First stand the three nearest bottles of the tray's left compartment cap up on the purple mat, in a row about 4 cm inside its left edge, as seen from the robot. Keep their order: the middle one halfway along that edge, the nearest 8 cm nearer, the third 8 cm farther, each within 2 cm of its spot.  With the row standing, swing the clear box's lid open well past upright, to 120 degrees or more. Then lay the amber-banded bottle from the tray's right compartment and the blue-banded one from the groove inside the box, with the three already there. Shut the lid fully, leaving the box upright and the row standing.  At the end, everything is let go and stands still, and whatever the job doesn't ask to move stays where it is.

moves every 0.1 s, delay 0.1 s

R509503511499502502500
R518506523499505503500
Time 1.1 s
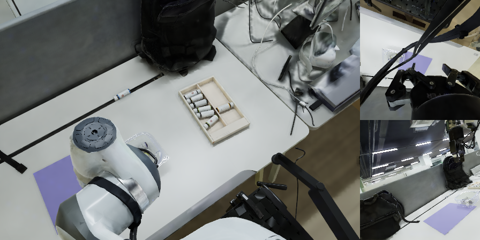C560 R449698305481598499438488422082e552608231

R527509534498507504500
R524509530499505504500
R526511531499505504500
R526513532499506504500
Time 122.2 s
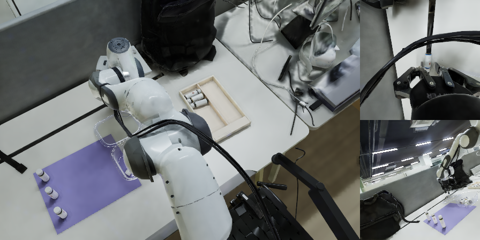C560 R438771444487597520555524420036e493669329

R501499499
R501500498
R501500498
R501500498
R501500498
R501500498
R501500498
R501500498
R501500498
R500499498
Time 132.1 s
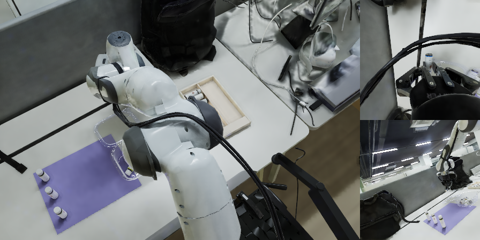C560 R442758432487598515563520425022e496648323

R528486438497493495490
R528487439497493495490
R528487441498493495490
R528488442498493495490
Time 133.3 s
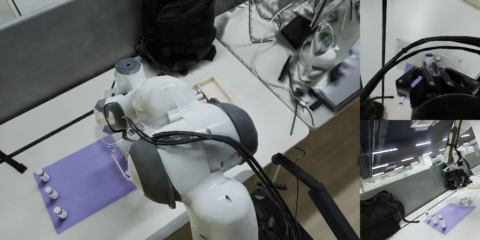C560 R460752387495600502578505437022e506617301

R525503451500493496490
R524507452500493496490
R523510457500494496490
R519519467501495497490
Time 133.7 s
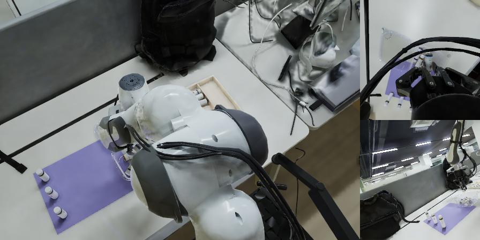C560 R466755372498600499581501442022e507613295

R514524477502496498490
R510522486502497498490
R506522494
R503522500
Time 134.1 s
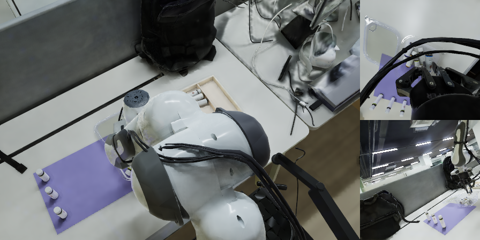C560 R470762364499600499583500444022e508613295

R501521504
R501520505
R501514506
R501512507
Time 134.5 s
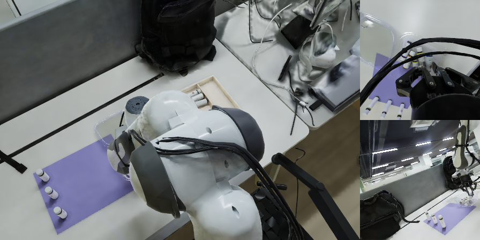C560 R470767363499600499584500445022e506615298

R501510508
R501510508
R500511508
R500512508
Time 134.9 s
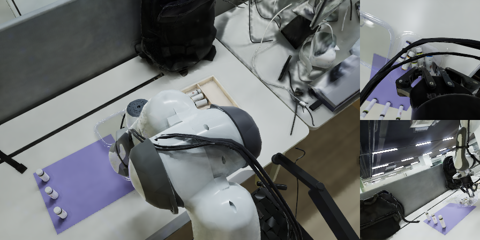C560 R470770363499600499584500446022e506616299

R500511508
R500508508
R499506508
R499503509
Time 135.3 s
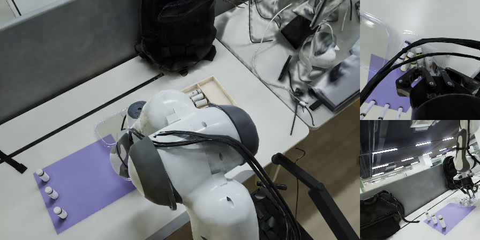C560 R471772363499600499584500446022e505617301

R499502508
R499502508
R500502507
R499502506
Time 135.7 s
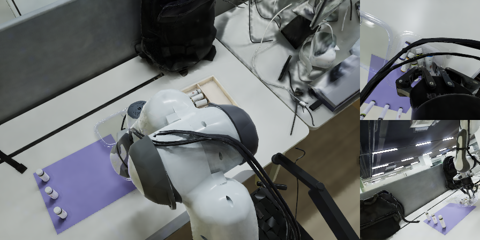C560 R471773364499600499584500446022e505618301

R499502504
R499502502
hold
hold
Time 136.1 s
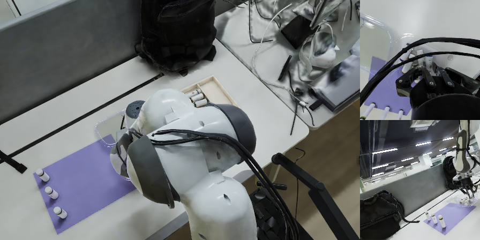C560 R470773365500600500584500446022e505618302

hold
hold
hold
R500500500500500500514
R500500500500500500514
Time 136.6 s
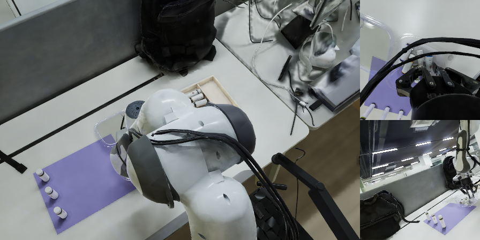C560 R470773365500600500584500445022e504618302

R500500500500500500514
R500500500500500500508
hold
hold
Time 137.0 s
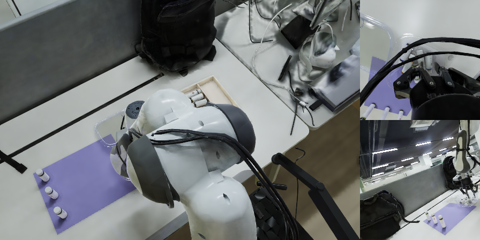C560 R470773365500600500584500445036e504618302

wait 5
R500479500
R500459499
R494451500501493496500
R489447499501486493500
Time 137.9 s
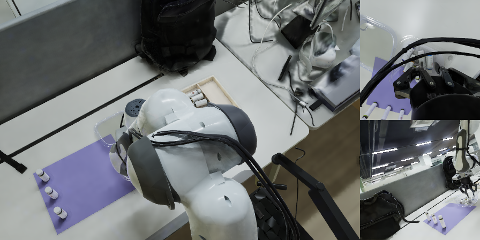C560 R470772366500600501584500445036e505618301

R479456499501480489500
R473466500501478487500
R469478503500478485500
R469485506500479484500
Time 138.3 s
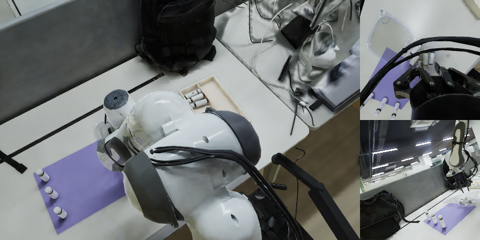C560 R463758368510599505593493463036e504613294

R469491510499479482507
R469497513498480482507
R468501514497480481507
R468504515496480481500
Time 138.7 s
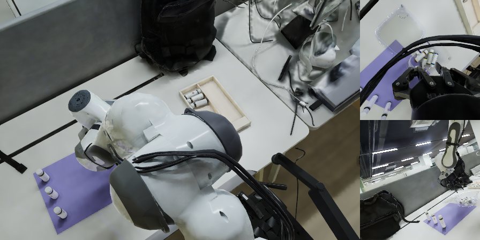C560 R453754369524596510596477484043e498616294

R468506515495480480505
R468507516494480480500
R468508516492480480500
R468509515491480479500
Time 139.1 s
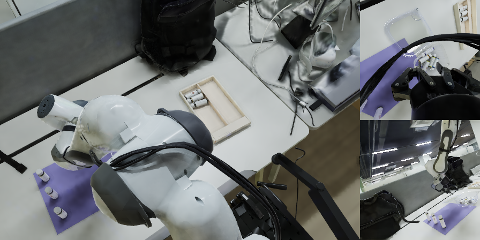C560 R443754373540590515591459502048e488623298

R469510515490480479500
R469511515489481479500
R470513514488481480500
R471515514488482480500
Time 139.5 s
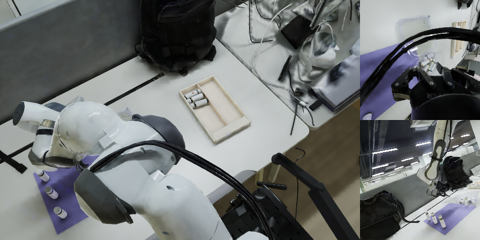C560 R435755376555581520579442522048e477635301

R474517514487482480500
R477518513486483480500
R483516510488487485500
R489517509490491489500
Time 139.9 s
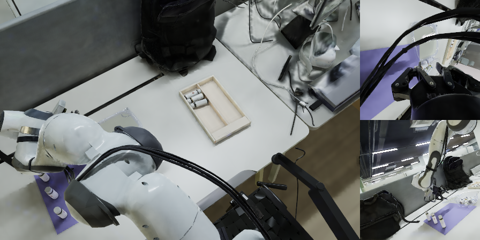C560 R427759380565572524561431539048e468650303

R495516508492494492500
R499513507492496494500
R500511505493497495500
R501510503493497495500
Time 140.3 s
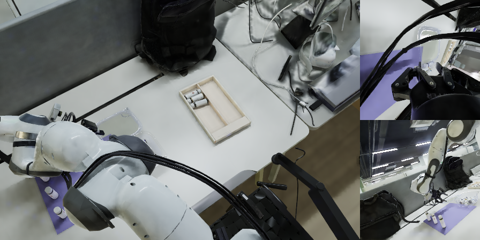C560 R425763382569568526554429545048e464660303

R501510501493497495500
R501510500493497495500
R501510500493497495500
R501507499494497496500
